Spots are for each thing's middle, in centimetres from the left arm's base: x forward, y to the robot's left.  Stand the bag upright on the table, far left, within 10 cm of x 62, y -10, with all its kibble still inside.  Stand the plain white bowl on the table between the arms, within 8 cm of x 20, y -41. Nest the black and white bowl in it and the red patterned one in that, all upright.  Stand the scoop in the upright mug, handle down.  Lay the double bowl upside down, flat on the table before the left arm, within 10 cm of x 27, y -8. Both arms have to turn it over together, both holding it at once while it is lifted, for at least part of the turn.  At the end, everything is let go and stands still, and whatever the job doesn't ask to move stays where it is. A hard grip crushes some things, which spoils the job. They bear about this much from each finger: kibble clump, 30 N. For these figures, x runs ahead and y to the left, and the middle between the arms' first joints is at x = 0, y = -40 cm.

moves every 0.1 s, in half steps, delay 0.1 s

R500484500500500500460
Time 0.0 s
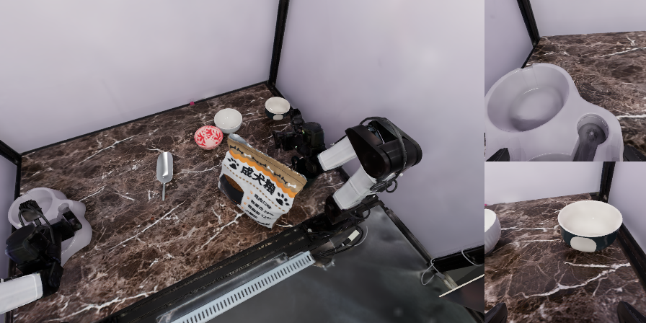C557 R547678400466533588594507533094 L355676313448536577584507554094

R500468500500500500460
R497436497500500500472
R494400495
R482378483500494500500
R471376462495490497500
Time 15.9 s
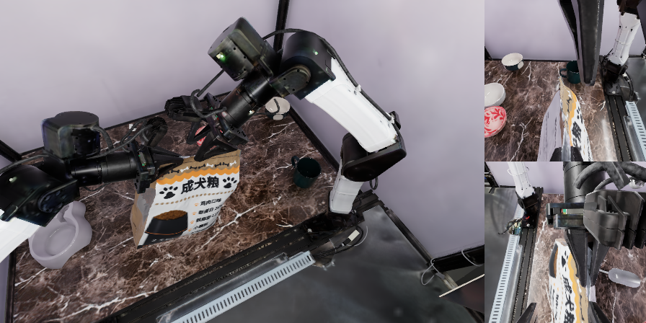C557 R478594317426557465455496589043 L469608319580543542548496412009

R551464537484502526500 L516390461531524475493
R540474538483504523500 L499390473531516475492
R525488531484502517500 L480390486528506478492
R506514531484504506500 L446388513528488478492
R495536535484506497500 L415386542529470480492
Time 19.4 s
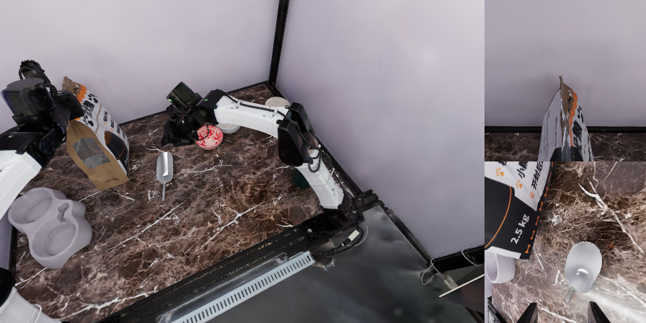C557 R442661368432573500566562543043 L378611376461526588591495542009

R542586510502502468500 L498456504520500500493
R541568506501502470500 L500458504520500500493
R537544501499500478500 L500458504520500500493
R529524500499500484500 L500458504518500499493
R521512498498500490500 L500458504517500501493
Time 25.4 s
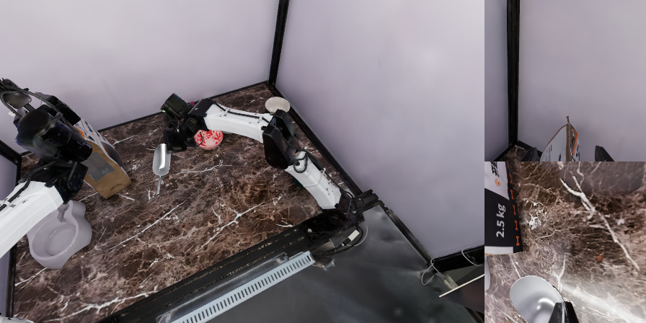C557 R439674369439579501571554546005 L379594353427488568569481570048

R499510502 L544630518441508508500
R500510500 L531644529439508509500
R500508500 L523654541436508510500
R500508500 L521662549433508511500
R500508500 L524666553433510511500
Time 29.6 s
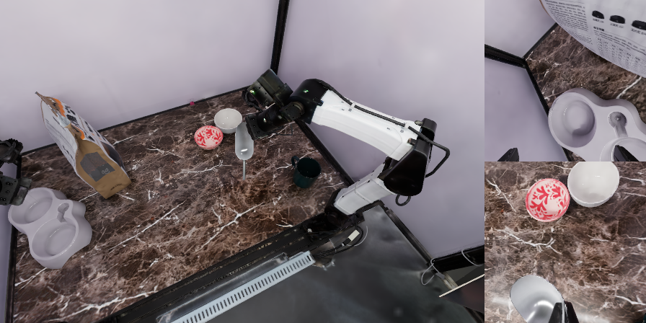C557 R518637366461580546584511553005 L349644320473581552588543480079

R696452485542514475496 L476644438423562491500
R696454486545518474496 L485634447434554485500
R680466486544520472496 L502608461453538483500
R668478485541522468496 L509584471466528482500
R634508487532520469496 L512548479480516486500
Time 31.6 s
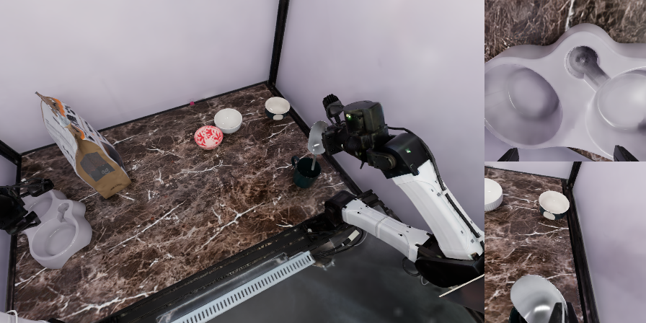C557 R567632361487556582592475531005 L346670310493598519577517439079

hold
hold
R498520499
R498538499497498501496
R498558499
R500564500
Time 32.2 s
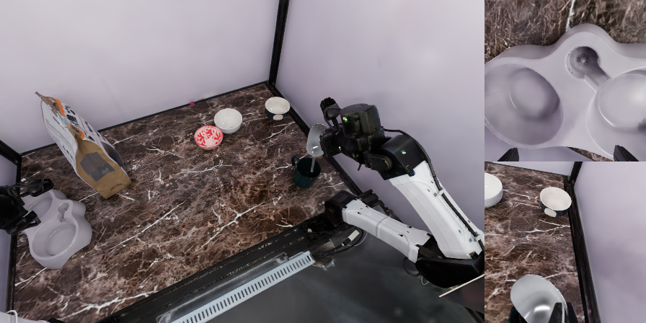C557 R567638361487558581591475532005 L346670310493598519577517439079

R497562501
R495560502501498503496
R492556503
R492554503
R495546502505498504496
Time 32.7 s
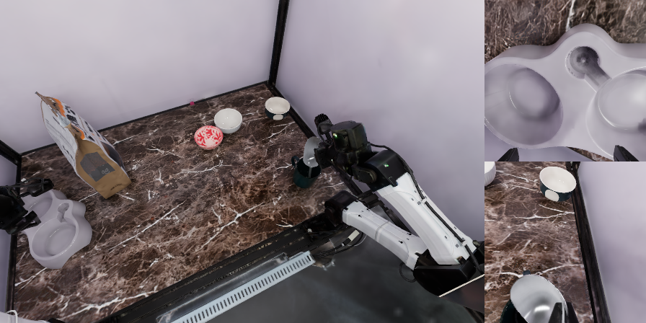C557 R568652361488559580591475532005 L346670310493598519577517439079

R495534502505498504496
R494514504505498504496
R494500504505498504496
R495494502505498504496
R496494500
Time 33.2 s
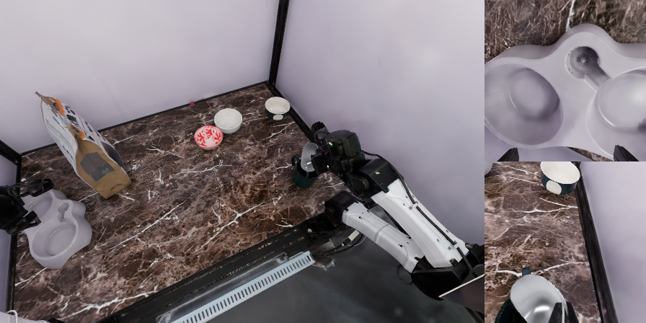C557 R567657361488558581592475532005 L346670310493598519577517439079

R497496501501498503522
R497498501500498500522
R498498499499498502519
hold
hold
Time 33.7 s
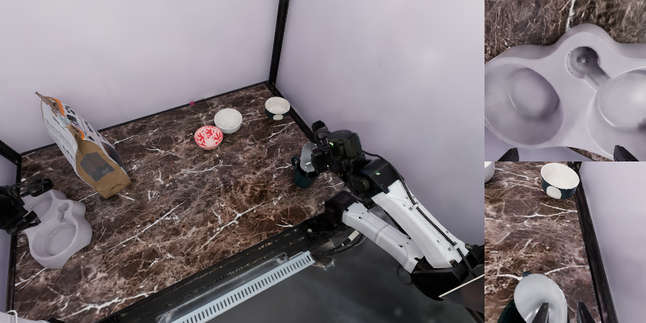C557 R567657361487557581592476532025 L346670310493598519577517439079

hold
R502480492
R503456484
R502422477
R504400471
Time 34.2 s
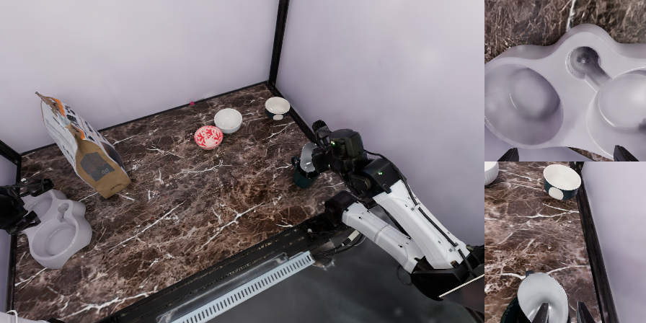C557 R566651360484556581591477534025 L346670310493598519577517439079

R497416488492502494500
R491442505486504492500
R470482541476502489500
R445502567471498491500
R417514599469490497508
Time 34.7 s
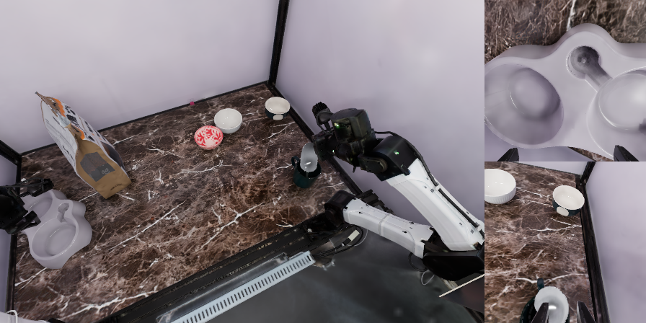C557 R561640363484563576590477538025 L346670310493598519577517439079

R394512621469480501508
R378508636473474510506
R371504641476470513500
R370510640479466517500
R371510637482464520500
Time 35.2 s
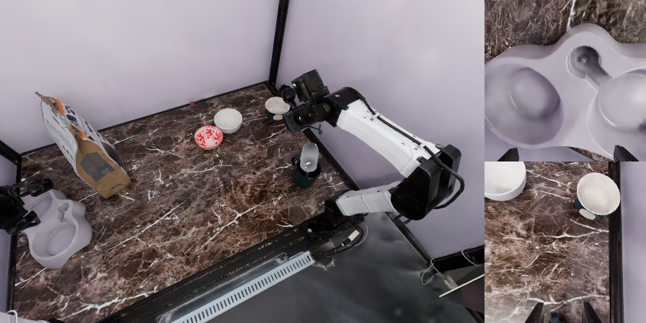C557 R541648389479581555584487552033 L346670310493598519577517439079

R374518636486464522500
R377528633487464525500
R378534627488464525500
R380538623490464526500
R393546598492468523500
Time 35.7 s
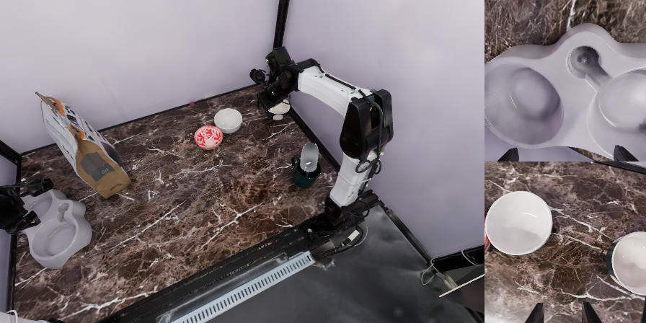C557 R519657417461583541574502567033 L346670310493598519577517439079

R407554574492472518500
R433548540492480512500
R450538523494486508500
R470516508497490505500
R479498503499494506500
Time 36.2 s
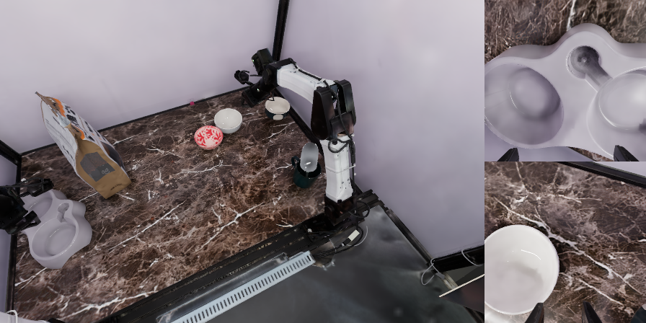C557 R508669428453582532567510574033 L346670310493598519577517439079

R484488501502494505500
R484486501502496505500
R486488502502496505500
R487488500
R488490501
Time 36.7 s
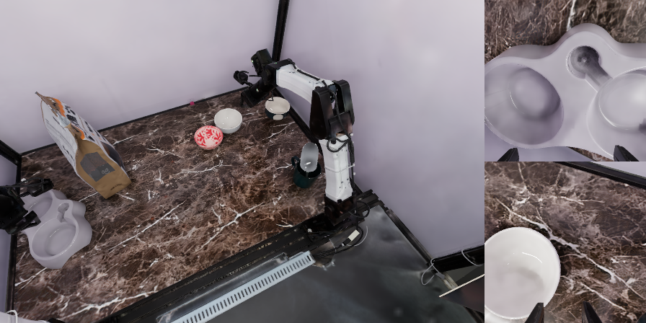C557 R507668428451581532566511574033 L346670310493598519577517439079

R492496498
R495500497
R497504497
R497506497
R497506497
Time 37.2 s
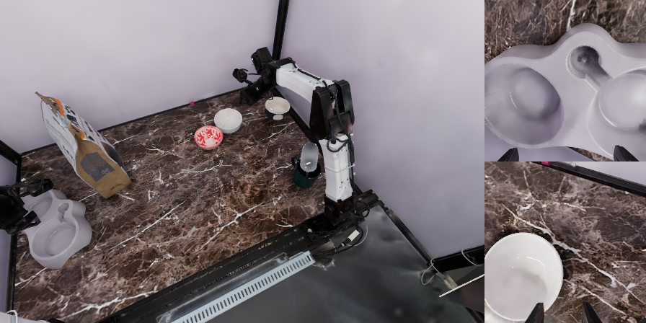C557 R506667428449580532565511575033 L346670310493598519577517439079

R499504497
hold
hold
hold
R491524505497498497500
R482544510495498496500
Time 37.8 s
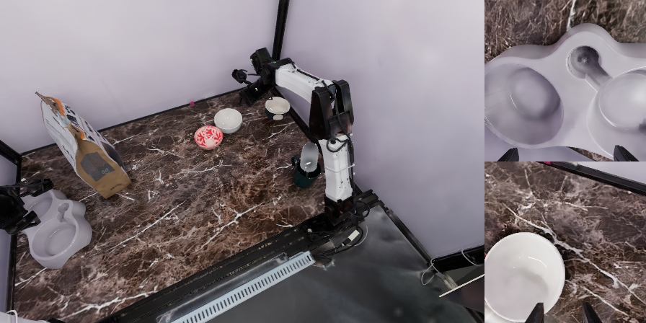C557 R506668428449580531565512575033 L346670310493598519577517439079

R470572513492496494500
R464588512490494493500
R466576513492494494500
R470558513495496496500
R483526508
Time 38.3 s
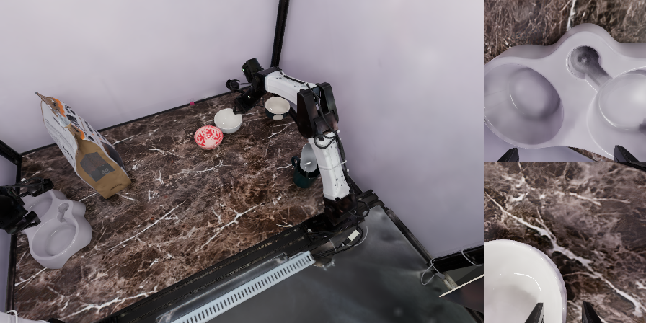C557 R499684431451584524562514577033 L346670310493598519577517439079

R494504504
R501492503
R501490503
R501490503
R503490503
R503490503
R504492502
R502494501500500500466
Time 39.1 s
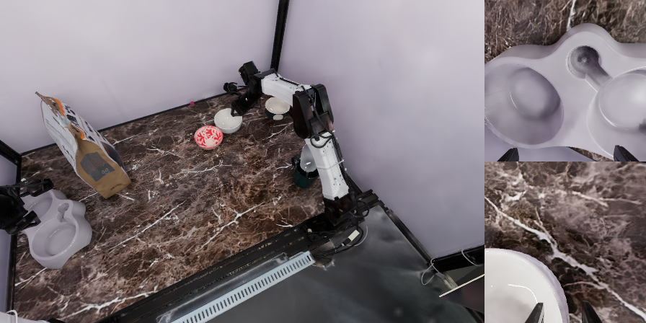C557 R498685431451584524562514577033 L346670310493598519577517439079

R502494501500500500466
R502494501500500500481
R503496499500500500493
R502496501500500500493
R502496501500502500493
R502478501504502502493
R502460501505502504493
R502436501510500507493
R502414501514500508493
R502414501514500508493
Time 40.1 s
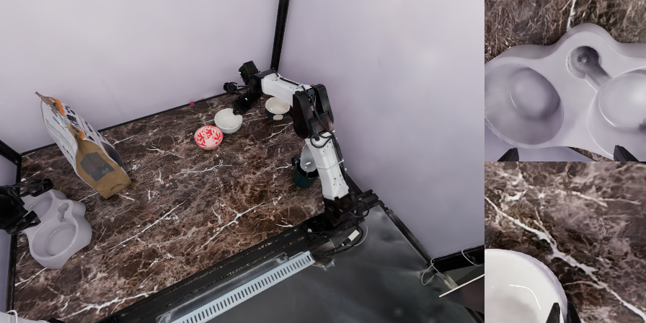C557 R498684431452584524562514577007 L346670310493598519577517439079

R499420502514502508493
R499436502512502508493
R500454500508502506493
R500464500506500505493
R498466499506500507493
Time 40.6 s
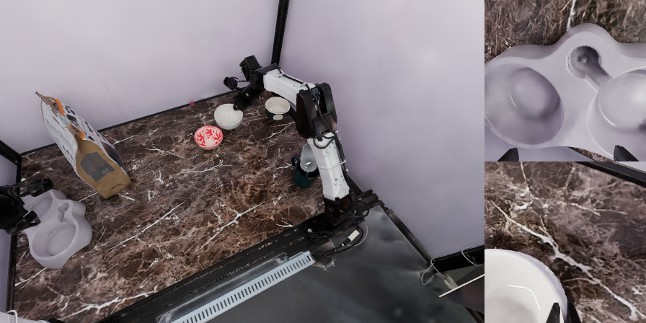C557 R498678431451583527562511578007 L346670310493598519577517439079

R498468499504500506493
R498474499504500506493
R497482503
R497496501
R497504503
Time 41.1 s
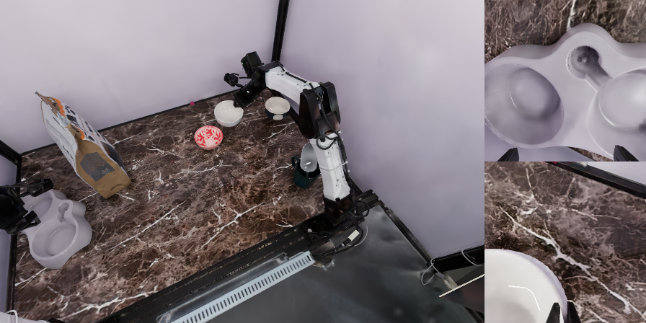C557 R499673431449581529562510578007 L346670310493598519577517439079

R497508503
R497506503
R497506503
R497506501
R498508499
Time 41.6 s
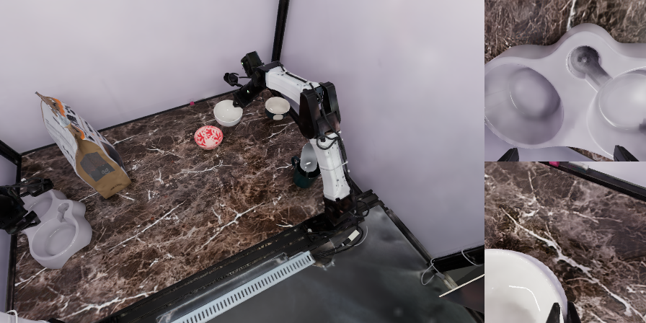C557 R498673431448580529561511578007 L346670310493598519577517439079

R500508500
R500508500
R500508500
R500508500
R500508500
R500508500
R500508500
R502508501
R502508501
R504490486
R506474472498496499493
R505452436497492501493
R503426407499486502493
R486406364503478503493
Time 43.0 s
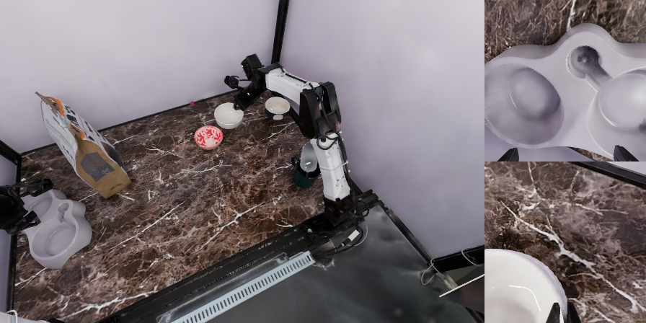C557 R500676426450583525561514578007 L346670310493598519577517439079

R462394337509470504493
R446418317509464504493
R440448314507462503493
R445478323505466503493
R450494332504468502493
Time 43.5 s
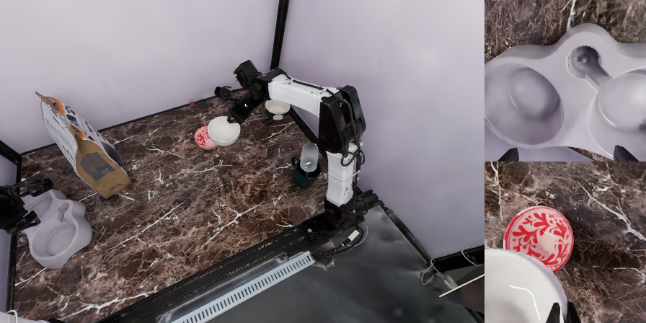C557 R491664393445582515544513589007 L346670310493598519577517439079

R452496337505470503493
R451492339506472505493
R451490343511474509493
R449492347514474513493
R453504368513478515493
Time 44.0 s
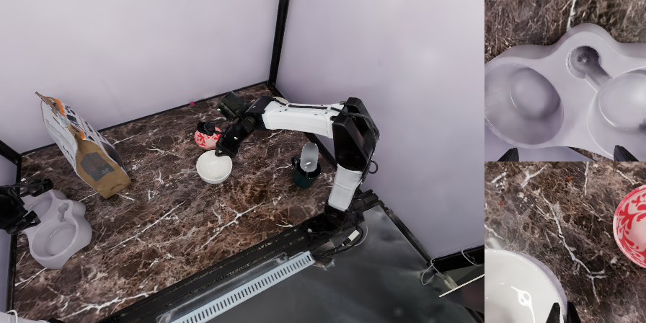C557 R482668358443582500521515597007 L346670310493598519577517439079

R453514391513482515493
R461532431511490509493
R466548464507496503493
R472552494505502498493
R479566508504504491493
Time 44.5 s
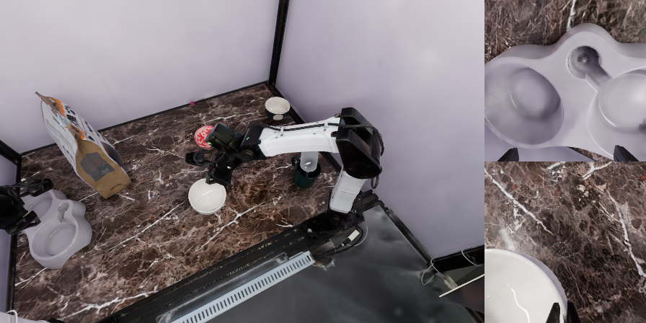C557 R475674342440580495510514599007 L346670310493598519577517439079

R490568508502504486493
R493558506502502486493
R493534506503502493493
R490512507505502498493
R489500506506502501493
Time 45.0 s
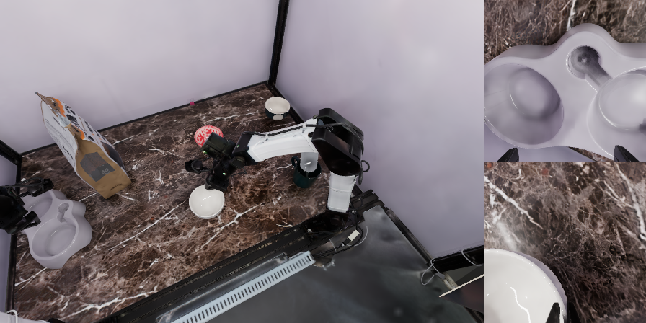C557 R475685342446584494512515598008 L346670310493598519577517439079

R491502505507500499493
R491502505507500499493
R491502505507500499493
R492500503
R494500504
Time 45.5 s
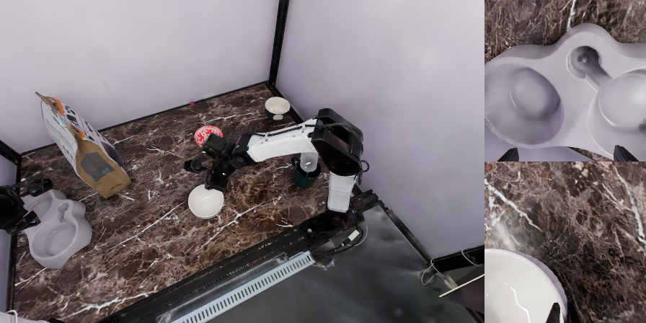C557 R474685342446584495512514598008 L346670310493598519577517439079

R498502504
R500502504
R503502503
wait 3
R502502501500500500515
R502502501500500500515
